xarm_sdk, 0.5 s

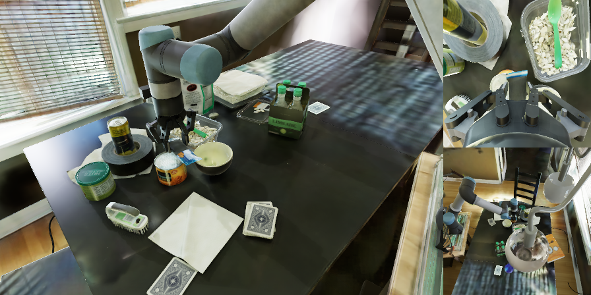R 673 109 95, -1 0 -100, -33 -94 0, 44. Camera 198 498 525, 50 -62 -60, -80 -60 -4
arm.set_servo_cartesian([672.5, 108.7, 95.3, 179.7, 0.4, -19.1])
arm.set_gripper_position(436)

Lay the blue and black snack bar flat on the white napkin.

arm.set_servo_cartesian([614.9, 159.4, 149.8, 180.4, 0.2, -4.1])
arm.set_gripper_position(310)
